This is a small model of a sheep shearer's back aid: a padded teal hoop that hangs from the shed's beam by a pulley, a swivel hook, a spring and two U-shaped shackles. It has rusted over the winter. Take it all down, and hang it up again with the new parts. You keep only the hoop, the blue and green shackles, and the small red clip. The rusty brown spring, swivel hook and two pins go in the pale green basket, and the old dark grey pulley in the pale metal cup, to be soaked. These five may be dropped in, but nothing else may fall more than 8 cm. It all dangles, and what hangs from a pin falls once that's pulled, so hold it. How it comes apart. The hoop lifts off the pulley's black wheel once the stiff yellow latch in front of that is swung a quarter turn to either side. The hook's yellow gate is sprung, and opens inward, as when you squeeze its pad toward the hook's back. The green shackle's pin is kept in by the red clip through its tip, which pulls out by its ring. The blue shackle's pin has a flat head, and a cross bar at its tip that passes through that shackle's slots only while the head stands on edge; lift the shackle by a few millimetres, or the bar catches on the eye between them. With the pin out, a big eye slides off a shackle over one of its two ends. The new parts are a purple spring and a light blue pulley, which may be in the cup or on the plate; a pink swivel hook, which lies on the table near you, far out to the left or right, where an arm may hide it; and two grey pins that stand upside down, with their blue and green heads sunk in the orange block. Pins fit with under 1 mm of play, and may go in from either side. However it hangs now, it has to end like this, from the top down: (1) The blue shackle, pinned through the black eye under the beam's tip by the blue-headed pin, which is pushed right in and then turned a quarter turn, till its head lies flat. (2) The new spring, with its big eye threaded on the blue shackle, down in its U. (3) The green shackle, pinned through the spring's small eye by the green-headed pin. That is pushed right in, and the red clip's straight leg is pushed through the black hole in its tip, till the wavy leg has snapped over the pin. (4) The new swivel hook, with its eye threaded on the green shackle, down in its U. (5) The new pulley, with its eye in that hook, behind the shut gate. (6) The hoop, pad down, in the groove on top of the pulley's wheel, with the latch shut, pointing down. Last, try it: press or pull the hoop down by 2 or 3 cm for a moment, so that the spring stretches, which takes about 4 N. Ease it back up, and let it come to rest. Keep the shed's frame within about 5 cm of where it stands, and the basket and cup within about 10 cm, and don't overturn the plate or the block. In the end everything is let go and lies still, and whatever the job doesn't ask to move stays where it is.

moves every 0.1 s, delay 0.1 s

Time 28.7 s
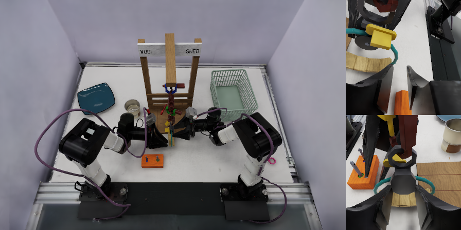C559 R502717357400509499499503600033 L497722342599512499505450414021

L515500511500497501500
L515500513501496500500
L512501514500496500500
L510501514500496500500
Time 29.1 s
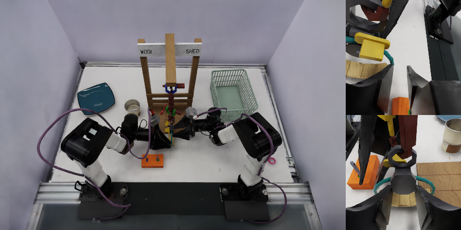C559 R502717357400509499499503600033 L500723341599513498504449414021

L507498515501496500500
L506496515503496499500
L505497514503496499500
L505497513502496499500
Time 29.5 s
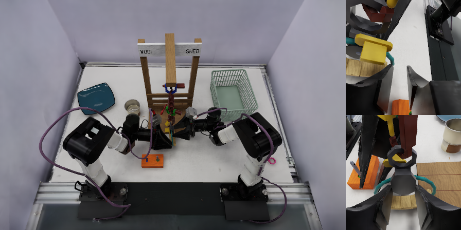C559 R502717357400509499499503600033 L501723342599514498505448415021

L505497513502496499500
L504497511502497499500
L503498508
L501499504
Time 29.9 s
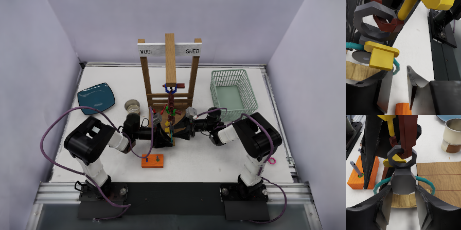C559 R502717357400509499499503600033 L502723344599513501507450414021

hold
hold
hold
hold
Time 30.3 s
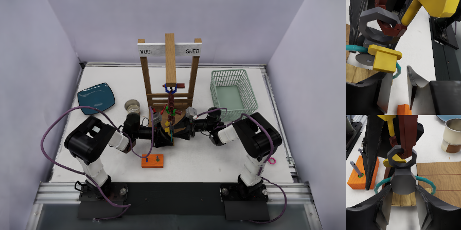C559 R502717357400509499499503600033 L502723345599513502508450414021

hold
L500500500500500500478
L500500499500500500478
L500500499500500500487
L500500500500500500494
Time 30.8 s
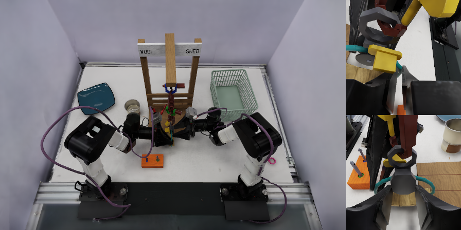C559 R502717357400509499499503600033 L502723345599513502508450414006

L499500500500500500494
L499500500500500500494
L500500499
hold
L500501499
hold
L499500499
L499499499
L499498499
L499498499499500501494
L499496499
L499494499
L500493500
L500492500
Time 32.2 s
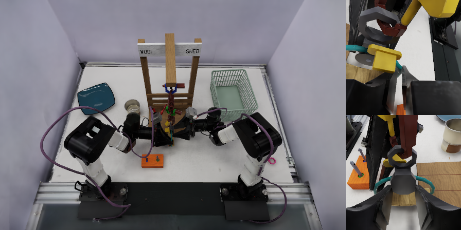C559 R502717357400509499499503600033 L502722345599513501508450414006

L500494501
L500494501
L500494501
L501494501
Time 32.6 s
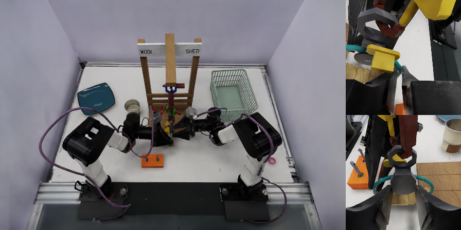C559 R502717357400509499499503600033 L502722344599514501508449415006

L501494501
L501494502
L501495501
L500497501
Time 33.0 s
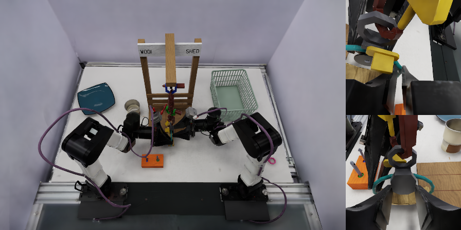C559 R502717357400509499499503600033 L502721345599513501508449414006

hold
hold
hold
hold
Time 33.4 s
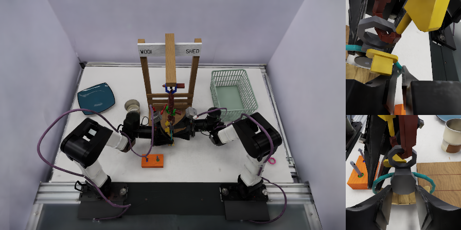C559 R502717357400509499499503600033 L502721345599514501508449414006

hold
L499500500
L498501500
L496501500
L494501500
L490502499
L488503497500501500494
L483504496
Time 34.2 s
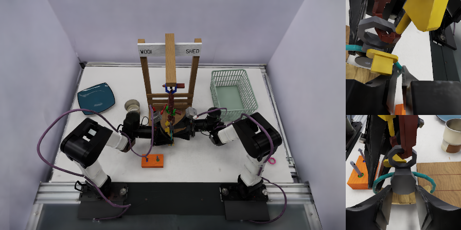C559 R502717357400509499499503600033 L502721345599513502508450414006

L479506493
L478506491498502500494
L479505491
L484505490498503500494
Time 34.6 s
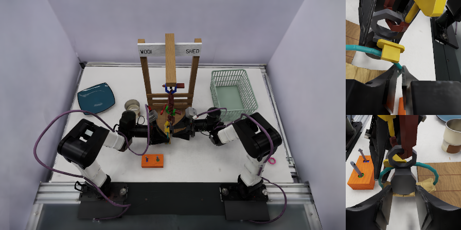C559 R502717357400509499499503600033 L497720347599513504510451413006

L487506489497503501494
L491507489497503501494
L493507488496503501494
L494507489496503500494
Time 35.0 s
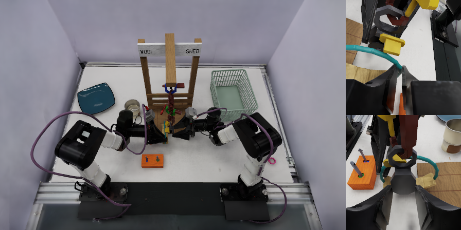C559 R502717357400509499499503600033 L495720347599513503509452413006

L494507489496502500494
L494507490496502500494
L495506492497502500494
L497502496
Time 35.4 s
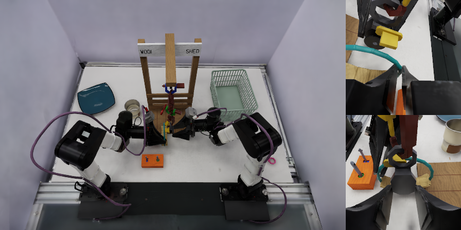C559 R502717357400509499499503600033 L494721345599513502508450414006

L499501498
L500502499
hold
hold
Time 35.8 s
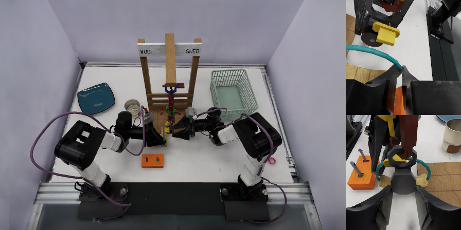C559 R502717357400509499499503600033 L494721344599513500507449414006

hold
hold
hold
hold
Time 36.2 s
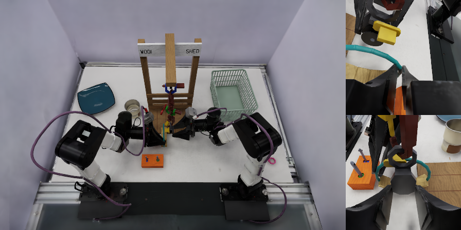C559 R502717357400509499499503600033 L494722344599513500507449414006

L500500505
L500500510
L500500521501501500494
L500498532
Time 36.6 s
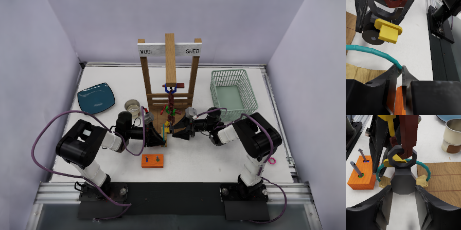C559 R502717357400509499499503600033 L493723345599513500507448415006

L502494544504502499494
L502494546503502498494
L504496543502502499494
L506497540
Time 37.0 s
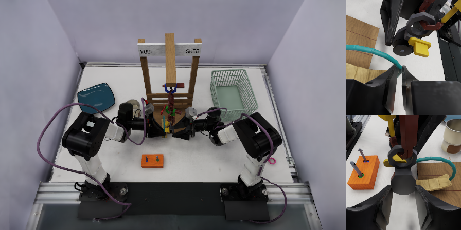C559 R502717357400509499499503600033 L494722359599511501507452413006

L509498533501502499494
L511498528
L511501519
L512500514
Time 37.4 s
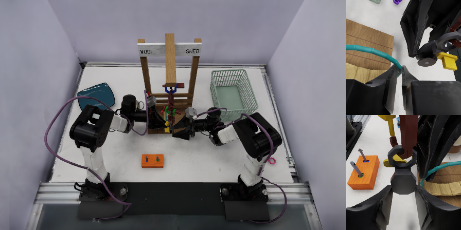C559 R502717357400509499499503600033 L496724368599511500506452412006

L509498510
L507497508
L506497506
L506497505
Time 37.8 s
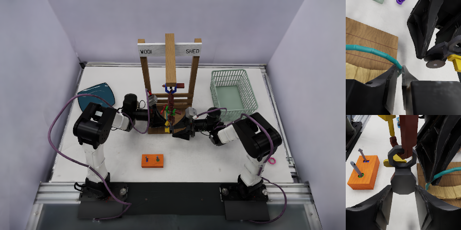C559 R502717357400509499499503600033 L497725369599511500506452412006

L506497504
L505497504
L505497504
L505497504
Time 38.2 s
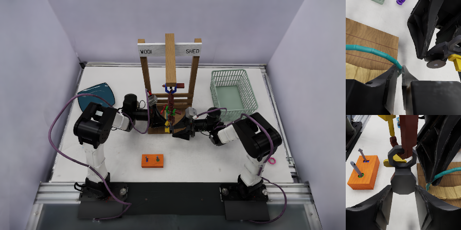C559 R502717357400509499499503600033 L497725370599511500505453412006

L505497504
L505497503
L504497502
L502498501
hold
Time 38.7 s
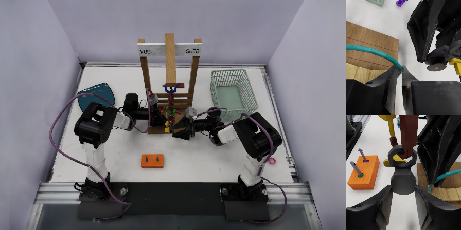C559 R502717357400509499499503600033 L498724370599510499504453412006

hold
hold
hold
hold
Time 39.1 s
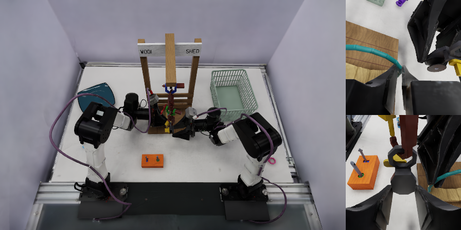C559 R502717357400509499499503600033 L498724370599511500505452412006

hold
hold
hold
L500499501501500500518
L500499501501500500518
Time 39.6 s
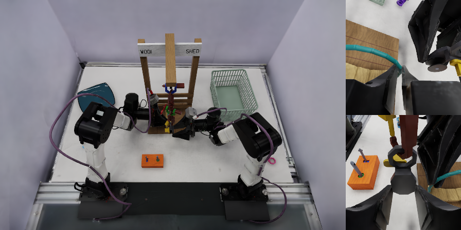C559 R502717357400509499499503600033 L498724370599511500505452412007

L500499501501500500516
hold
hold
hold
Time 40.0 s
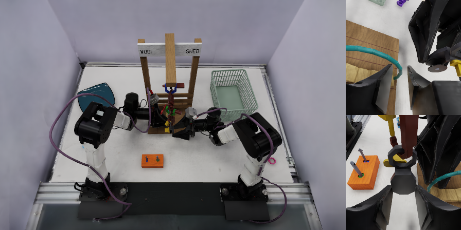C559 R502717357400509499499503600033 L498724370599511500505452412023

hold
L500499499
L500500499
L497500499
L494499499
L489498498501501500500
L485497497502501500500
L481492492506501500500
L477488487509501500500
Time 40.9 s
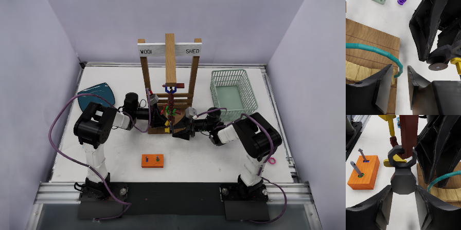C559 R502717357400509499499503600033 L496724371599512501506454411023

L477484477513501501500
L478483468515501501500
L482482463517501501500
L485482462518501501500
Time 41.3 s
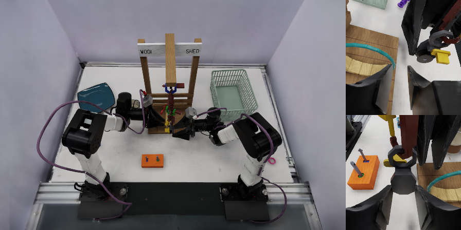C559 R502717357400509499499503600033 L491716365599512504507470405023

L490485465516500502500
L493489469514499502500
L496497476509499502500
L498505480505499502500
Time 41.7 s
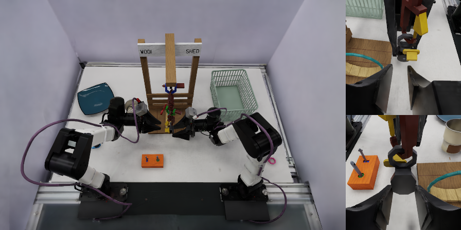C559 R502717357400509499499503600033 L488707357599510507508490401023

L499511487
L498513490497499502500
L498512493497499502500
L498511493496500502500
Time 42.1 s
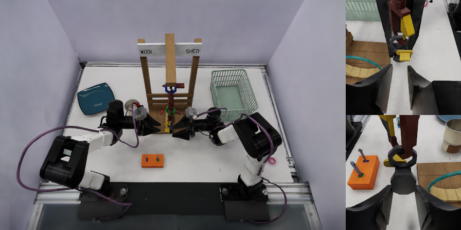C559 R502717357400509499499503600033 L488707355599511508509494401023

L498511493496500502500
L499511493496500501500
L499509494497500501500
L500506496
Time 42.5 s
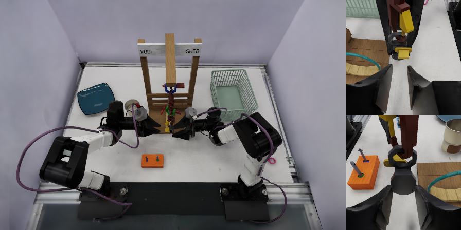C559 R502717357400509499499503600033 L488709354599513508509491401023

hold
hold
hold
L501499501500500499510
L501498501500500499510
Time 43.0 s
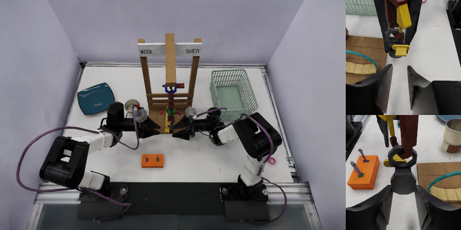C559 R502717357400509499499503600033 L488710353599513508509491401025

L503498501500500498508
L505498501
L509500501
L511501502498500499500
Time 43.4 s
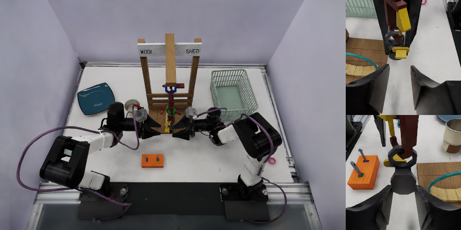C559 R502717357400509499499503600033 L489709353599511507508491401033

L514502502
L515502503
L514501504
L512499505
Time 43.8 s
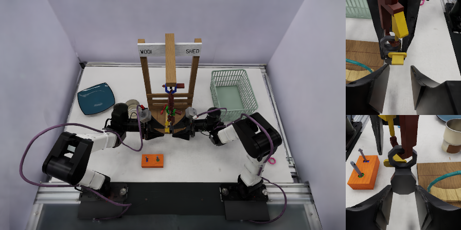C559 R502717357400509499499503600033 L494710352599512505507489401033

L509498506501499499500
L507497506
L504497506
L503496506
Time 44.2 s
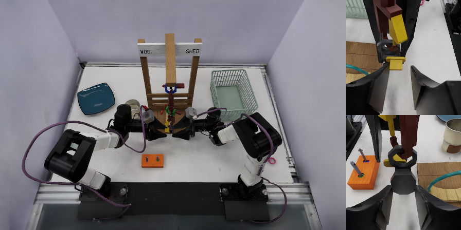C559 R502717357400509499499503600033 L495711352599512505507488401033

L502495506
L502495506
L502495506
L502496505
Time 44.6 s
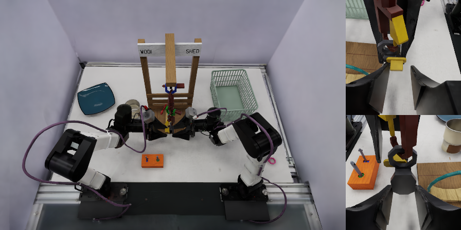C559 R502717357400509499499503600033 L496711352599512506507488401033

L502495505
L502495504
L501496503
hold
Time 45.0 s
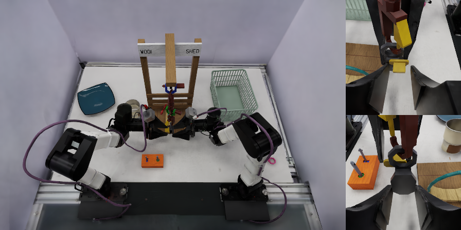C559 R502717357400509499499503600033 L496710354599511506508490401033

hold
hold
hold
L500501499499500500467
L500501499499500500467
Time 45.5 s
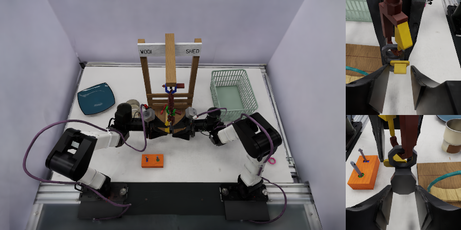C559 R502717357400509499499503600033 L496710354599511506508490401022

L500501499499500500478
L500501500500500500482
L500501500500500500482
L500501500500500500482
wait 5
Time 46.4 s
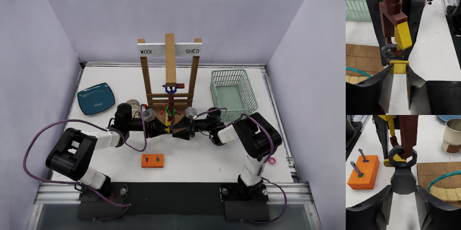C559 R502717357400509499499503600033 L496710354599511506507489401018

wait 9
R500500500501500500525
R500500500500500500525
R500500500500500500524
hold
hold
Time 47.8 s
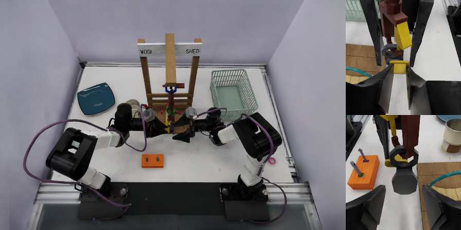C559 R502717357400509499499503600057 L496710354599511507508490401018

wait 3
R500500499
R504500499
R507500500 L500500499
R512499501500501499500 L500500500499499500490
R516496502500502499500 L500499501500497500490
R519489504500506499500 L500499502500493500490
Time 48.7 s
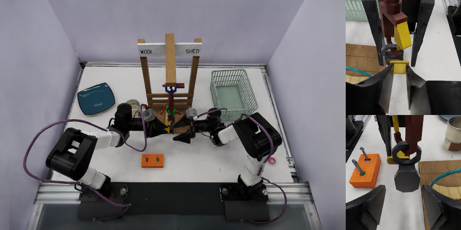C559 R504718356400510499500504600057 L496710354599511507508490401018

R519482504500509500500 L500499503500490500490
R516472502500514500500 L500500503499485500490
R513466503500519500500 L499500503499480500490
R508459503500524500500 L499500504499475500490
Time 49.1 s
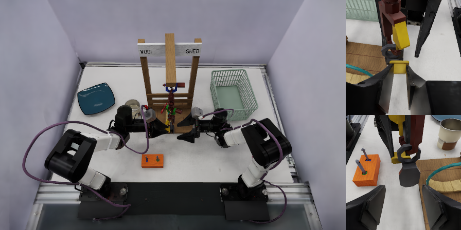C559 R508710355401509508508501600057 L497710354598511516517490402018

R503455503500525501500 L498500504499471500490
R499460502499524502500 L497500507499468500490
R498468501497522503500 L496499509500466500490
R501482503495519502500 L495499511500466499490
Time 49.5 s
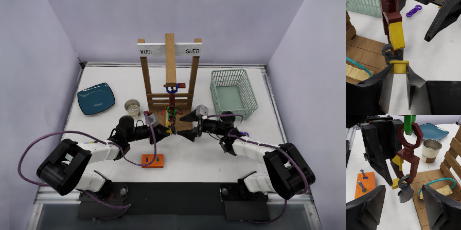C559 R508693352403502525525494597057 L499711352592512537538490408018

R503490504494516502500 L493499512500466499490
R504498506495512501500 L492499512500467499490
R504502506495509500500 L492499511500469499490
R503503506496506500500 L492499510500473499490
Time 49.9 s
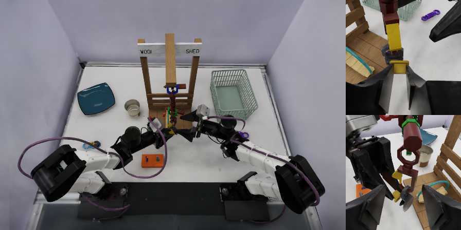C559 R508690352406502535535496594057 L501711351581513558559491420018

R502502504497505500500 L491499509500476498490
R501500503498504500500 L490499509500481498490
R501500503498503500500 L491499508500485498490
R501500502 L492499508500489499490
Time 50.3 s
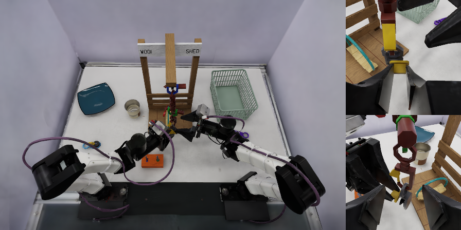C559 R508691353407503537537498593057 L500711352570513570571492430018

R501499502 L494499506500493499490
L496499504500495499490
R500498500 L497499503500497499490
R500498500 L498499502
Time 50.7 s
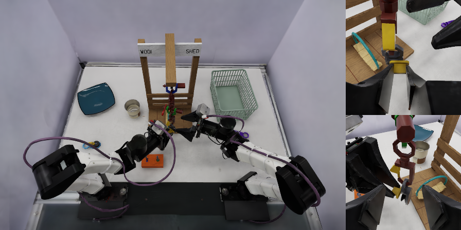C559 R509691353408504538538499592057 L499711353567513574575492434018

hold
hold
hold
hold
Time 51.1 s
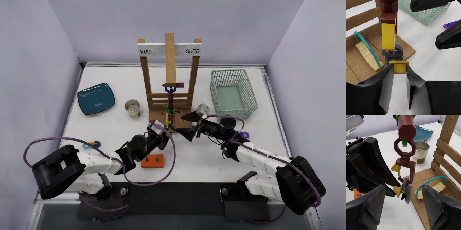C559 R509691353408503539539499592057 L499711353566513574575491435018

hold
R500499502500504500500
R501500504500508500500
R500499504501512501500
R500500504501515501500
R501502504500519500500
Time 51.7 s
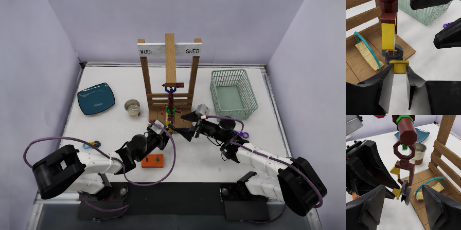C559 R508690353410503544544498590057 L499711353566513574575491435018

R501501505500521501500
R501500505500523501500
R502501505500523501500
R500502508500521501500
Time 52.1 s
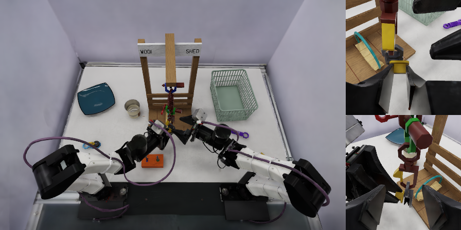C559 R505690351418502557557498582057 L499711353566513574575491435018

R499501510500519501500
R496502515500515500500
R491500518501512501500
R489494520502508502500
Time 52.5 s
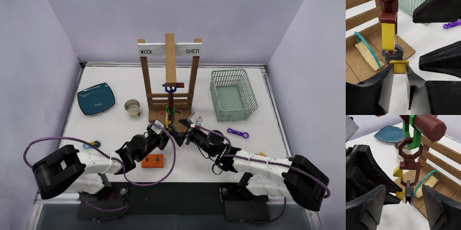C559 R504695352426506567567497574057 L499711353566512574575491435018

R486485520504505504500
R487479516504503505500
R489479513505502505500
R492482510504502505500
